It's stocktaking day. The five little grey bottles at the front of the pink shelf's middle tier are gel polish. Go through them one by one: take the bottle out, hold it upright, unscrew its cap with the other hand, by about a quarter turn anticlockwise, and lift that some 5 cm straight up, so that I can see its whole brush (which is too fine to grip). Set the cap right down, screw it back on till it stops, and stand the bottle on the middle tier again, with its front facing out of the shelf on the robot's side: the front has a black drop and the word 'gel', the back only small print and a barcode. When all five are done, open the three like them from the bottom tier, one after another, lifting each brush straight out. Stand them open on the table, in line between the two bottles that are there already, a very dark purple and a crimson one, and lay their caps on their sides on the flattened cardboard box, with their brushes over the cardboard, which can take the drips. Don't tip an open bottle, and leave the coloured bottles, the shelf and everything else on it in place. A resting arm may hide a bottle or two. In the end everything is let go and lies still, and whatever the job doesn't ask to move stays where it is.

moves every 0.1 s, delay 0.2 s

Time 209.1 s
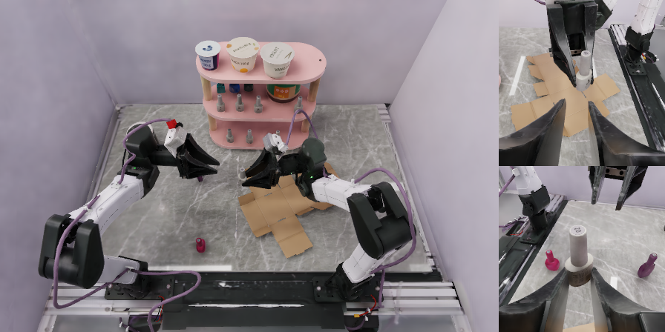C557 R494685361402495483483499599025 L480674363600500496496496400026

R499510519498536498490 L521496512499476496500
R501514522497527498490 L524509525495482499500
R503514521497517498490 L520511525495487501500
R502513515498511498490 L514506520498491501500
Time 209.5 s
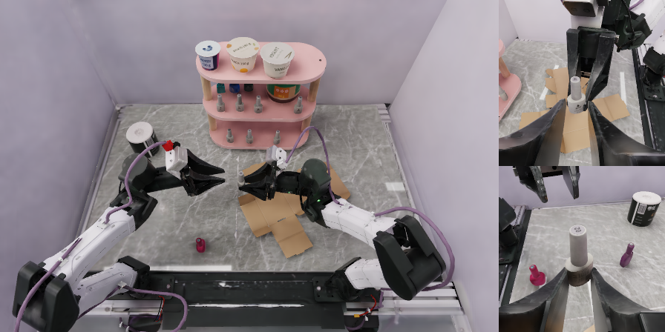C557 R494683359401494516516498599025 L486668355598492517518502402026

R500510508499506499490 L507496513502494500500
R500508505499504499490 L503491509504496499500
R499506502 L503490506505497499500
R499504501 L503489504505498499500
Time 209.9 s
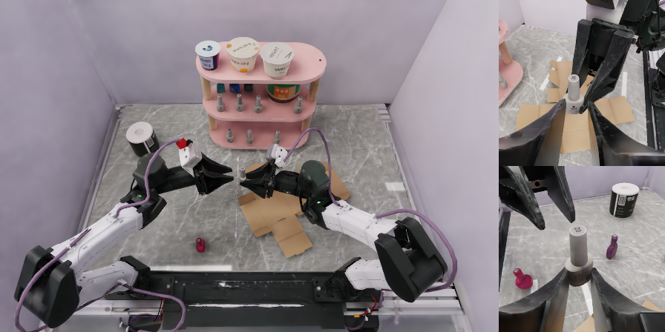C557 R495685363404496527528499596025 L489673359597496525525495403026

R498503500 L503489504505499499500
R498503499 L503489503505500499500
R499501499 L503490503505500499500
R499498499 L502490502504500499500
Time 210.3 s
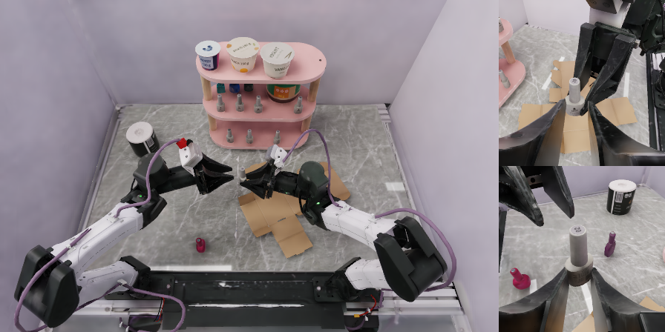C557 R495687364404497529529500596025 L489673360596496527527496404026

R500496500 L501492501503500499500
R500496500 L500494500
R500496500 L500497500
R500496500
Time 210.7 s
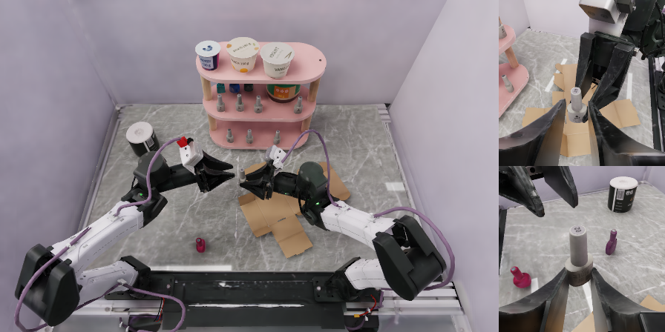C557 R495687363404498529529500596025 L490671361596495527527499404026

R500497500
R500497499
R500498499
hold
